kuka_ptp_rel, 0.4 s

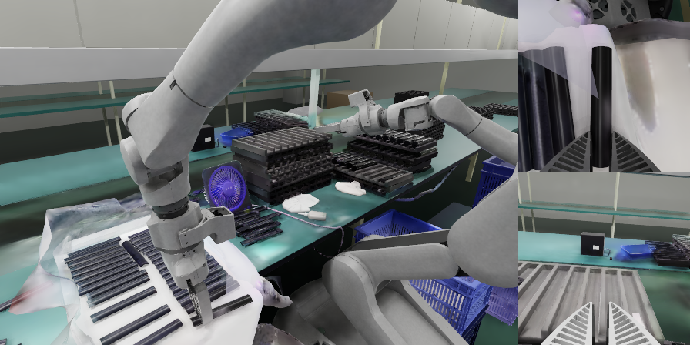R joints -92 -12 -25 -132 17 -47 -35, 606 -95 230, 95 1 -31, 3 -100 6, 14. L joints -25 79 159 -67 -11 -31 -45, 336 560 16, -2 -15 -99, -99 14 0, 19. Camera -94 782 490, 71 -60 -36, -64 -77 0

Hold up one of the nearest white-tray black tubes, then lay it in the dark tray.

R: PTP_REL {A1 6.50, A2 -16.77, A3 10.90, A4 -2.94, A5 11.31, A6 -9.87, A7 24.40}
R: GRIP(24.3)
L: GRIP(13.1)
